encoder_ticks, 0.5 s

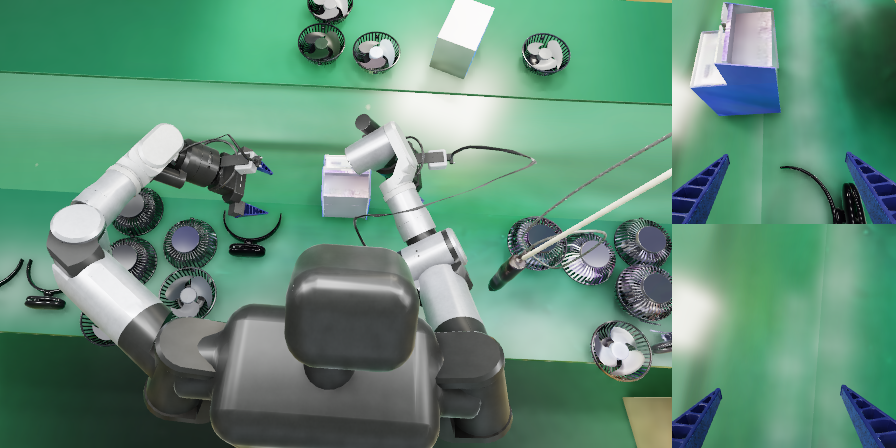R joints -65 -6 14 -52 8 102 17, 505 -204 117, 16 -52 -84, -99 -13 -11, 100. L joints -69 72 -76 -74 -34 -61 5, 420 175 194, -1 -75 -66, -100 2 0, 102. Camera -35 -11 1271, 34 1 -94, 6 -100 0
1310,1980,2211,1460,2133,3205,2241,100,1258,2866,1180,1211,1660,1352,2102,102

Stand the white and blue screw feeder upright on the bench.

1170,1961,2185,1577,1962,3208,2249,100,1306,2865,1206,1257,1702,1320,2170,103
